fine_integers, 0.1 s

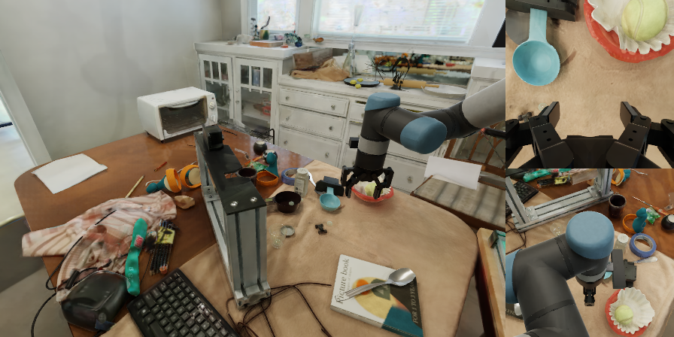R 540 -97 99, -2 -1 -100, -76 -65 2, 71. Camera 295 576 579, 63 -58 -51, -68 -73 -2
54003,-9668,9893,28336,-13151,-193,7071

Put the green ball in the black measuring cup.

55233,-16140,10393,29805,-9589,-189,7080
